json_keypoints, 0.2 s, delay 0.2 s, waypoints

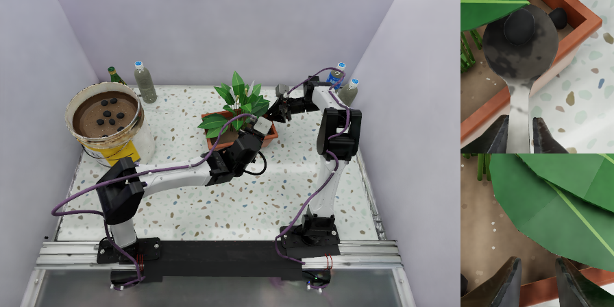R 445 -210 120, 15 93 -33, 98 -10 14, 20. L 283 -122 188, 82 -45 -36, -52 -85 -13, 12. Camera -204 10 951, 50 -6 -86, -8 -100 2
{"right": {"points": [427.3, -321.6, 160.4, 425.2, -207.8, 117.5, 464.6, -212.0, 123.3]}, "left": {"points": [184.4, -67.8, 230.3, 274.6, -135.0, 185.5, 291.1, -108.0, 189.7]}}

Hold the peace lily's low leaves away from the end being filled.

{"right": {"points": [427.7, -321.3, 162.0, 425.0, -208.0, 117.6, 464.7, -211.9, 123.4]}, "left": {"points": [206.1, -88.2, 224.1, 304.8, -130.9, 169.7, 313.6, -113.4, 175.9]}}
